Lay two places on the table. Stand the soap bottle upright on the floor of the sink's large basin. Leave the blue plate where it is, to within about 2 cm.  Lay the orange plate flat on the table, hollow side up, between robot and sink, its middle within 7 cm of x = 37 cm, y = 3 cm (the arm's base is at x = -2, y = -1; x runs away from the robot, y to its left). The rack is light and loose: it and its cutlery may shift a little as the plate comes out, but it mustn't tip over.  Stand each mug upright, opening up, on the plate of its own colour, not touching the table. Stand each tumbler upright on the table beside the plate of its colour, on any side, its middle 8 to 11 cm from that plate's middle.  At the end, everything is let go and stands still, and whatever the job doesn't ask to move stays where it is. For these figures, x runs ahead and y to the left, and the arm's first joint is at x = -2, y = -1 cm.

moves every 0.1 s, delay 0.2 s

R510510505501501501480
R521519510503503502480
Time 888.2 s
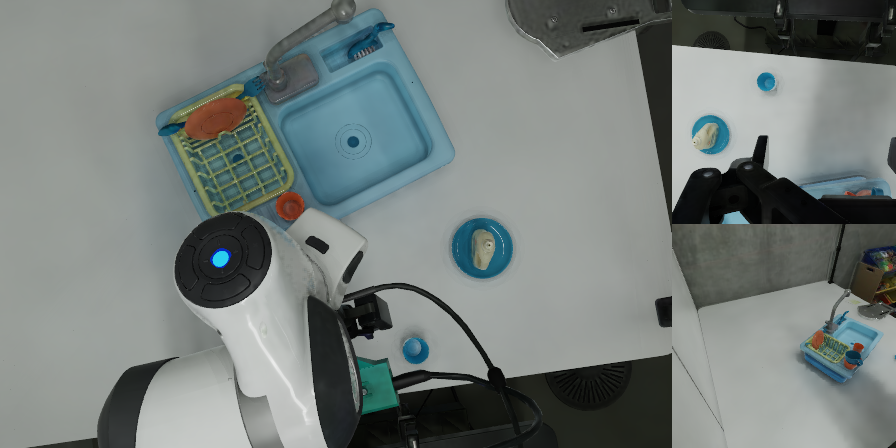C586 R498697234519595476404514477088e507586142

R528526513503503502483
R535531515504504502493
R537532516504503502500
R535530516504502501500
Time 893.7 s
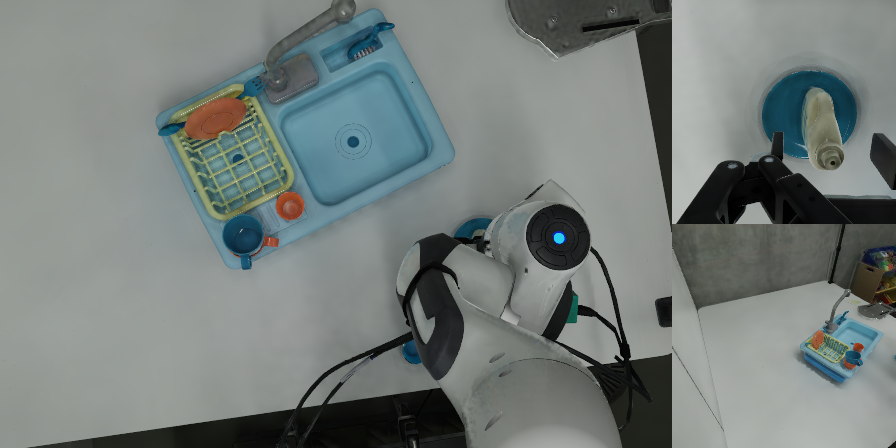C586 R557768261500600500400500502068e527614195

R500510500
R500511500
R500509500
R500506501
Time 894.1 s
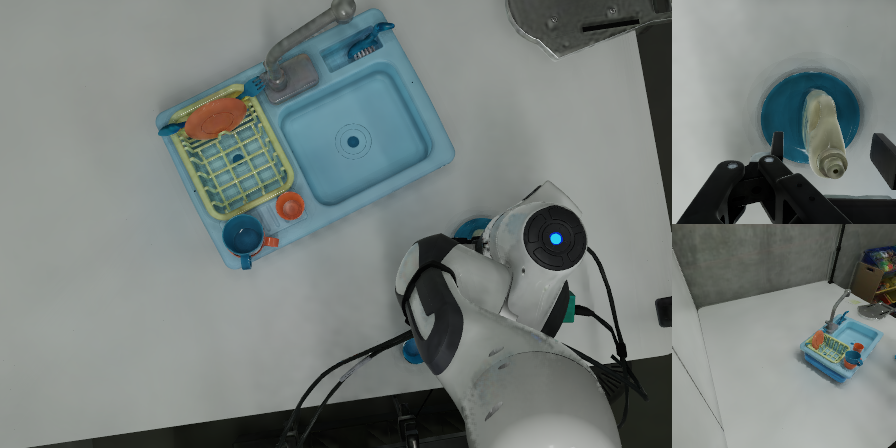C586 R557771261500600500400500502068e527616197

R500503501
hold
hold
hold
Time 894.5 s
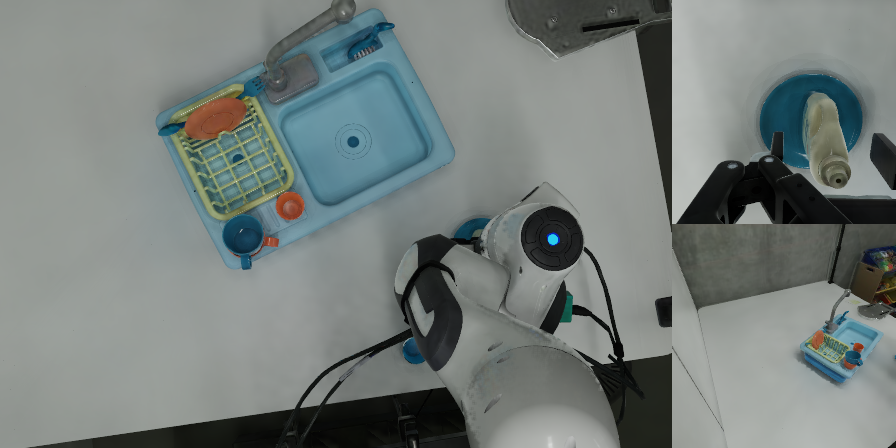C586 R557773261500600500400500502068e528617198

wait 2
R500500500500500500460
R500500500500500500460
R500500500500500500460
R500500500500500500460
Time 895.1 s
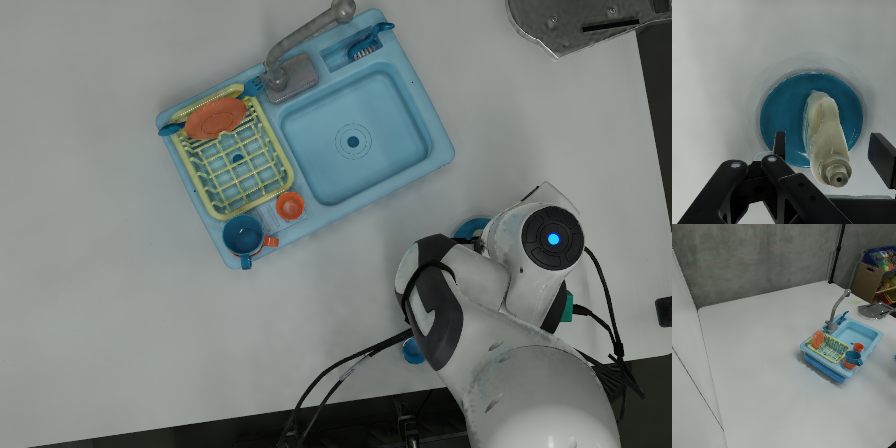C586 R557773261500600500400500501060e528617198

R500500500500500500460
R500500500500500500463
R500500500500500500472
R500500500500500500475
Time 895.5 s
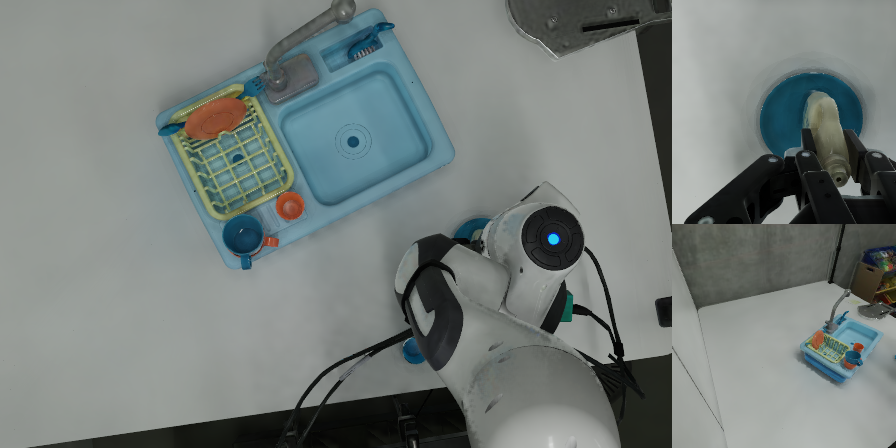C586 R557773261500600500400500501026e528617198

R500500500500500500475
R500500500500500500475
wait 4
R499491496
R497481492
R497471492
R497461492
R497455490
R496452487
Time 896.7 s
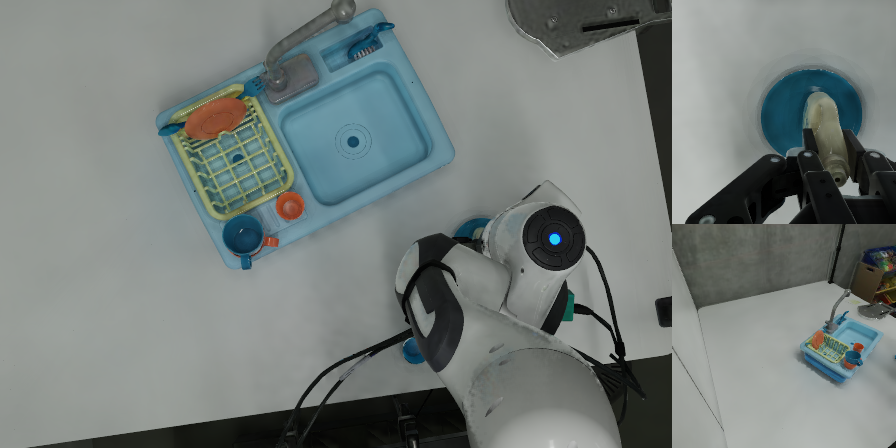C586 R558771262501600501400501501025e528616197

R496462485
R496473484497499500490
R496484484497499500490
R497491484497499500490
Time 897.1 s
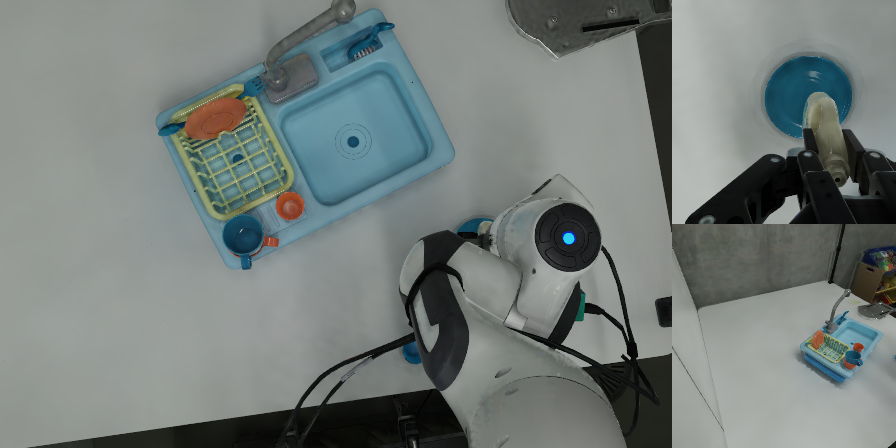C586 R558761263500600503400500502025e526610192

R497493485496499500490
R498493487497499500490
R498492490
R499492493
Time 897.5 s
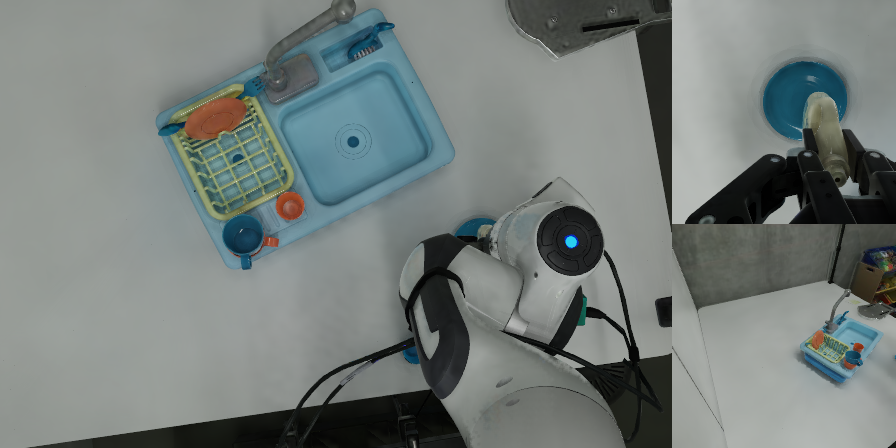C586 R557760261499600502400499502025e526609190

R499494496
R499497498
hold
R500502501
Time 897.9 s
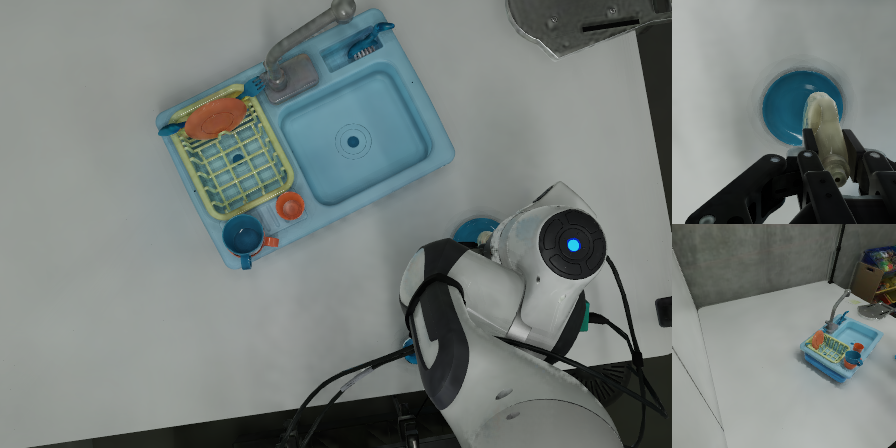C586 R557758259499600500400499501025e525607188

R501503501
R501503502
R501503502
R501503502
R501503502
R501503502
R501503502
R497483505500498500490
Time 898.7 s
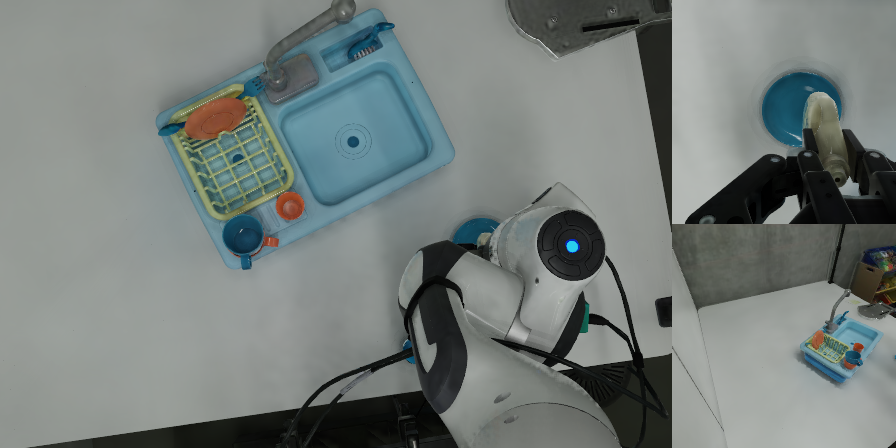C586 R556757259500600500400500500025e525606188

R493463508500495500490
R483456516500489500490
R473454522500484500490
R474464519500485500490
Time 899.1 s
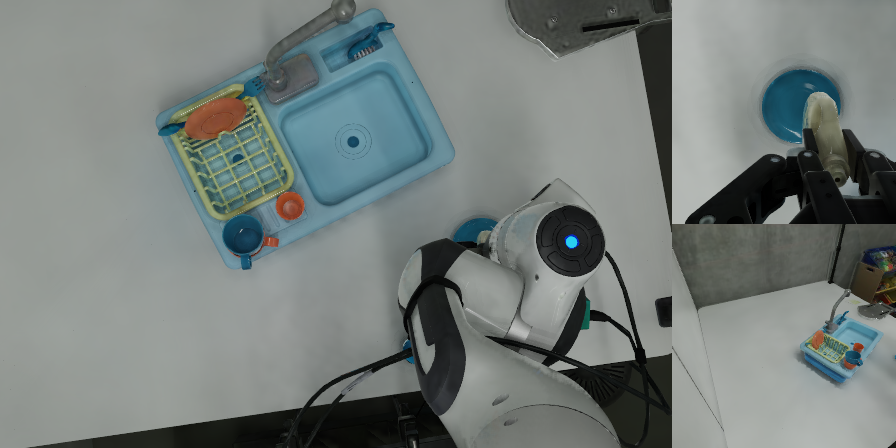C586 R556755260500600500400500498025e524605187

R469476521500481501490
R468485523500477501490
R476491518500481501490
R474492521499479501490
